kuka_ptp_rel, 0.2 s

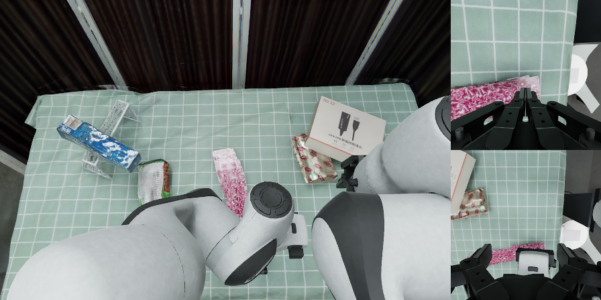R joints 1 -41 0 -153 1 113 46, 331 -240 319, 0 1 -100, -100 0 0, 85. L joints -22 16 -26 -141 -1 149 -1, 283 -102 59, -17 0 -99, -99 0 17, 1. Camera 209 -35 888, 39 1 -92, -1 -100 -2

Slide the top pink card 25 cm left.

L: PTP_REL {A1 -0.13, A2 0.84, A3 0.34, A4 0.17, A5 0.57, A6 0.60, A7 -0.21}
L: GRIP(0.0)
